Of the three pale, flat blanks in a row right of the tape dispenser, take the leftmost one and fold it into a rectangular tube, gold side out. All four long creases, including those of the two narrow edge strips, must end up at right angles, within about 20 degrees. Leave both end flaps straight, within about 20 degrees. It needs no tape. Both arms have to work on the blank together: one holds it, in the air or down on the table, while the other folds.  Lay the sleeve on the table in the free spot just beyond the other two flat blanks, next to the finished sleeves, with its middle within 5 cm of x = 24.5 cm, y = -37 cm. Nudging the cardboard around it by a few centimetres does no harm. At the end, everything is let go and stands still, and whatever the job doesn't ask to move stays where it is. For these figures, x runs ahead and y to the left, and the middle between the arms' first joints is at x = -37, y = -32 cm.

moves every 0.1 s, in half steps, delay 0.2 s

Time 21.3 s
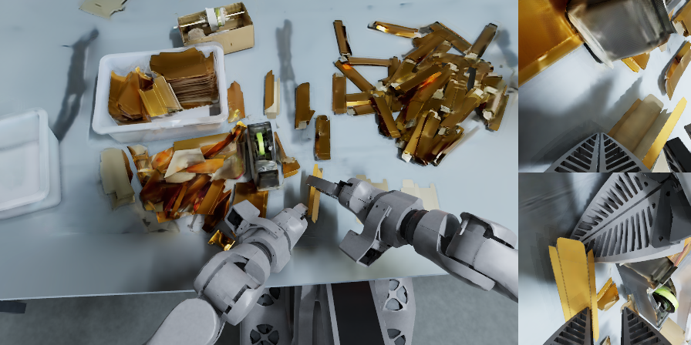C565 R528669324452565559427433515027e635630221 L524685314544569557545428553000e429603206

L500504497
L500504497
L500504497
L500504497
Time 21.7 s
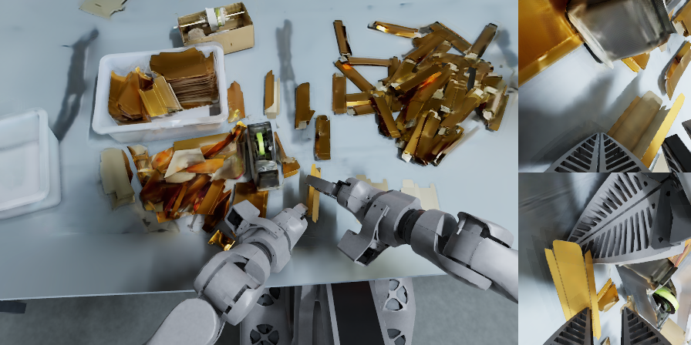C565 R528669324452565559427433515027e634630222 L524685314544569557545428553000e429603206

L500504497
L500504497
L500504497
L500504497
L500504497
L500504497
L500504497
L500504497
R496494498500492494517 L500504497
R490488498498480489517 L500504497
R497500500497484476509 L500504497
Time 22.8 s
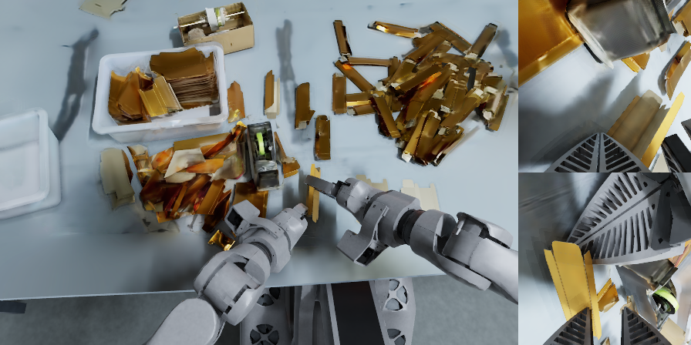C565 R527669324452566558426434514034e633630224 L524685314544569557545428553000e429603206

R510514502498496466500 L500504497
R504516502498498466500 L500504497
R501514504498498472500e464484552 L500504497
R501508507499500479500e476480547 L500504497
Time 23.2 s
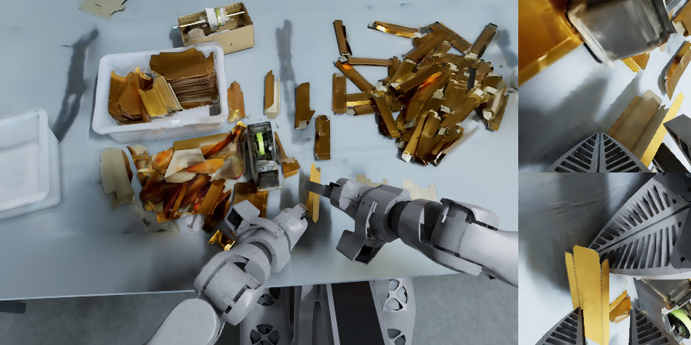C565 R528673322462576552414450511042e630627232 L524685314544569557545428553000e429603206

R502502511501502483500 L500504497
R500504508499500484500 L500504497
R498502510499500487500 L500504497
R508488526503504489500 L500504497
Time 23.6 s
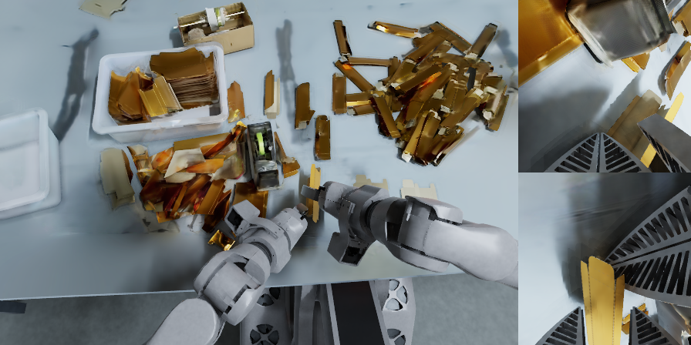C565 R528679319475584549406466510042e625622243 L524685314544569557545428553000e429603206

R506490521503502489500 L500504497
R502488523505502490500 L500504497
R499490517 L500504497
R498490515 L500504497
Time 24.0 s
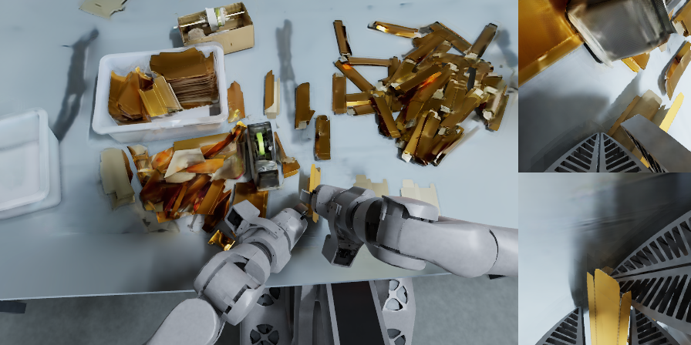C565 R529680321482585549404474511042e626613253 L524685314544569557545428553000e429603206

R500498506e506480516 L500504497
Re507480513 L500504497
R498488510 L500504497
R497492503 L500504497
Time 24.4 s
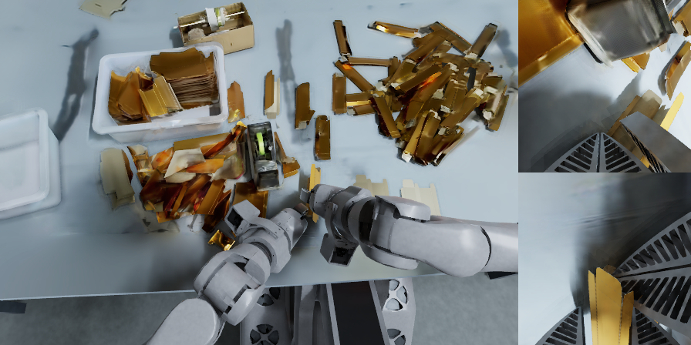C565 R529680322484585550404475511042e626609257 L524685314544569557545428553000e429603206

R496496501 L500504497
R499498501 L500504497
L500504497
L500504497
L500504497
L500504497
L500504497
L500504497
L500504497
R499498501500500503492 L500504497
R499498501501500504492 L500504497
R497498500500500508500 L500504497
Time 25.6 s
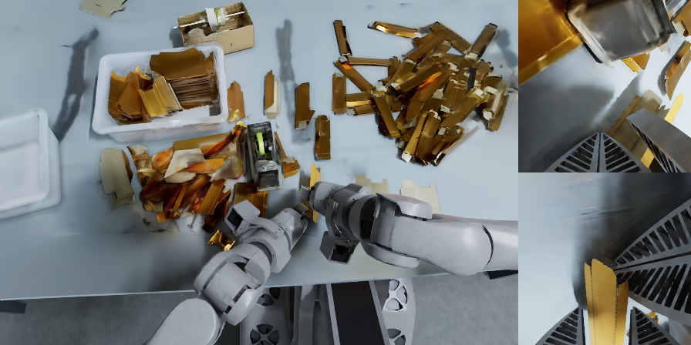C565 R529679323483585550404474511041e626608257 L524685314544569557545428553000e429603206

R494494500501500513500e531478504 L500504497
R494492500502500517500e541476500 L500504497
R500484508504500519500 L500504497
R503494503502500511500 L500504497
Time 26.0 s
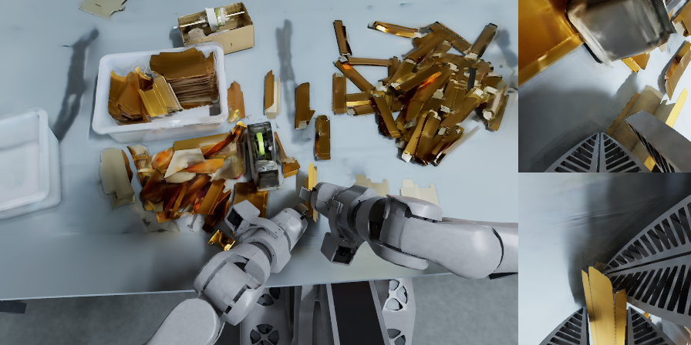C565 R528679322477583550406467511035e630607257 L524685314544569557545428553000e429603206

R504504499 L500504497
L500504497
L500504497
L500504497
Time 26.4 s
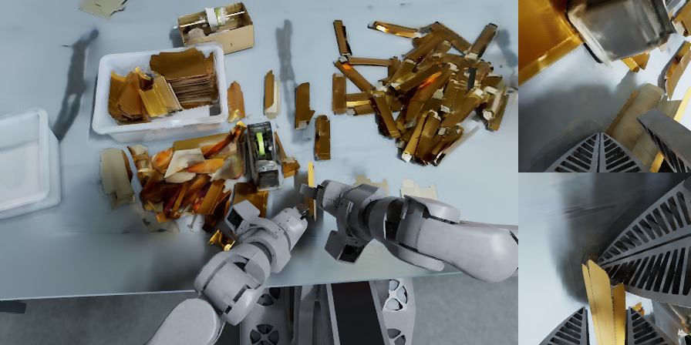C565 R527677323472581552408461511035e634606256 L524685314544569557545428553000e429603206

L500504497
L500504497
L500504497
L500504497
L500504497
L500504497
L500504497
L500504497
R496498496501492510500 L500504497
R492496494501484518500 L500504497
R499498493499486514500 L500504497
R499498496500494508500 L500504497
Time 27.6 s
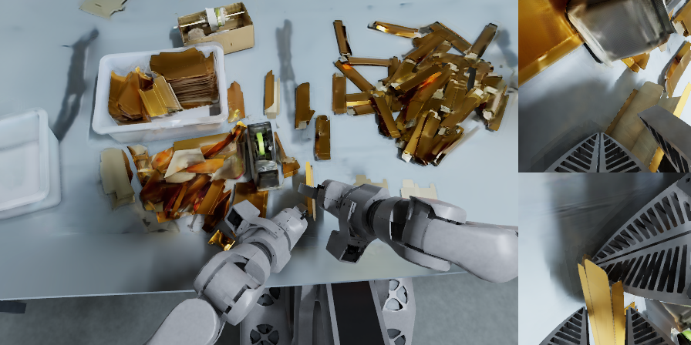C565 R526677323466579551410456507035e637605254 L524685314544569557545428553000e429603206

R496494501500498508500 L500504497
R492494500500500506500 L500504497
R492494500500500506500 L500504497
R489494500 L500504497
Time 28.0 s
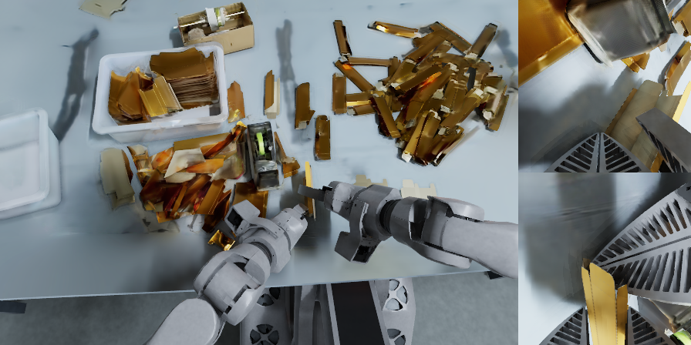C565 R526677322458576550413450503035e642605251 L524685314544569557545428553000e429603206

R490494501 L500504497
R492494500 L500504497
R494494500 L500504497
R494494500 L500504497
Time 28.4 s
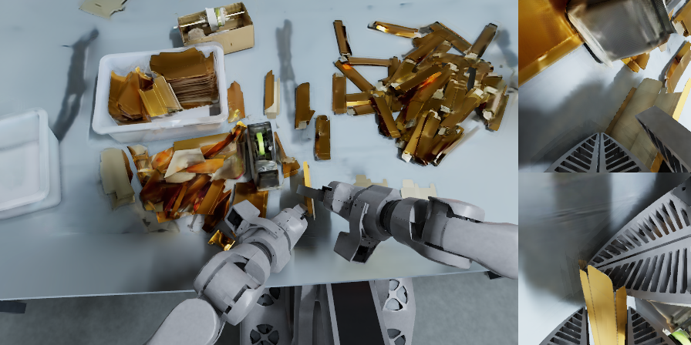C565 R525677322457575550414449503035e642605251 L524685314544569557545428553000e429603206

R494494500 L500504497
R494494500 L500504497
R494494500 L500504497
R497496500 L500504497
L500504497
L500504497
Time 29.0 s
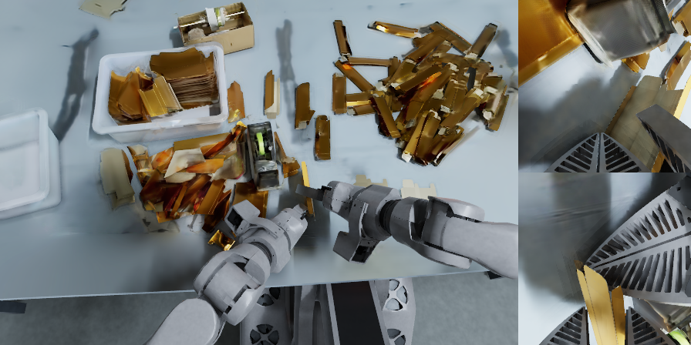C565 R525676322457575550414449503035e642605251 L524685314544569557545428553000e429603206

L500504497
L500504497
L500504497
L500504497
R500500497500492497500 L500504497
R499500493500482494500 L499504496
R502502493500480492500 L499506496
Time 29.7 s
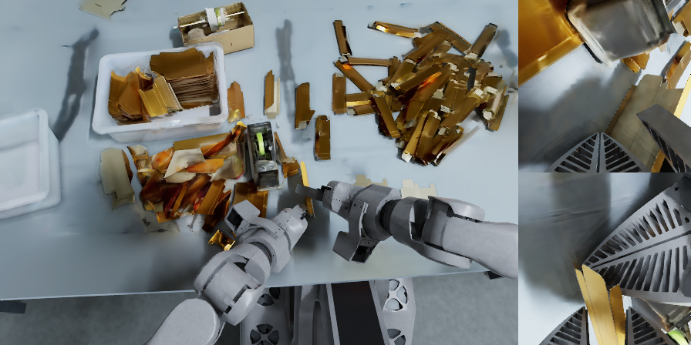C565 R524676322456575549414449502035e642605251 L524685314544569557545428553000e429603206

R506504495500480489500 L499506496
R503506494502488490500 L499506496
R499504496502496493500 L499506496
R499504496 L499506496
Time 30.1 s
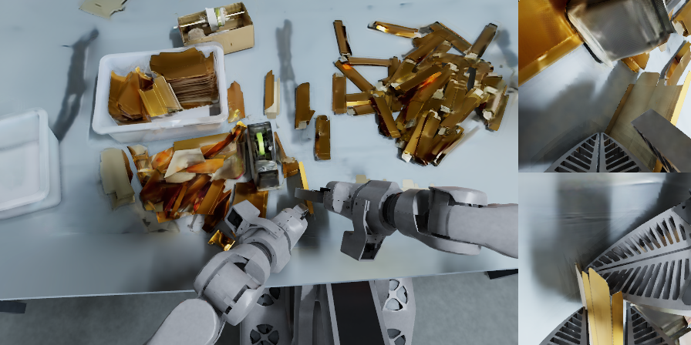C565 R524675320454578543412453490035e643601253 L524685314544569557545428553000e429603206

R499504499 L499506496
R497504500500502500500 L499506496
R500504500 L499506496
R503506500 L499506496
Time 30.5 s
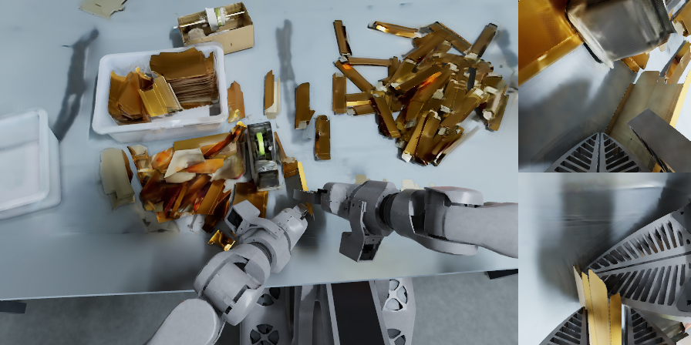C565 R523675320455578543412454489035e642601254 L524685314544569557545428553000e429603206

R503506500 L499506496
R503506500 L499506496
R503506500 L499506496
R504504499 L499506496
R503504500 L499506496
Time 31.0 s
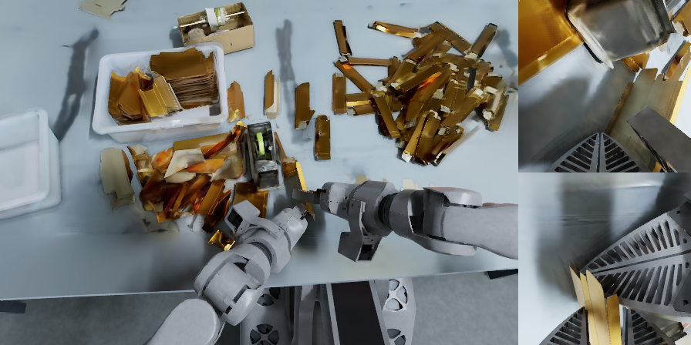C565 R522675320455578543412454490035e642601254 L524685314544569557545428553000e429603206

L499506496
L499506496
L499506496
L499506496
L499506496
L499506496
L499506496
L499506496
L499506496
L499506496
R501494501500494508500 L499506496
R501490504498490515500 L499506496
